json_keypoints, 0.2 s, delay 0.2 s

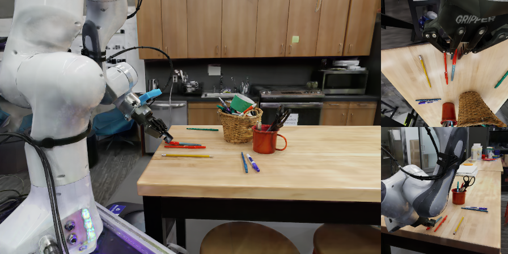R 431 95 25, 32 -68 -66, 90 43 -1, 20. Camera -200 -502 306, 76 59 -26, 61 -79 -2
{"arm": {"points": [393.0, 177.6, 103.3, 413.4, 87.0, 24.7, 449.3, 103.9, 24.5]}}

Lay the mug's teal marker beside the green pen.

{"arm": {"points": [398.5, 178.8, 165.8, 409.9, 85.9, 87.1, 455.4, 101.0, 90.4]}}
